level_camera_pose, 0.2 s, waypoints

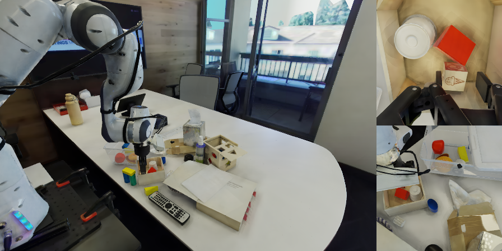R -230 605 737, -5 100 -2, 23 -1 -97, 48. Camera 647, 0 43 90, 100 1 0
R442651434495600498523499403048

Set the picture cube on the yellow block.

R443654436494600498523500403047
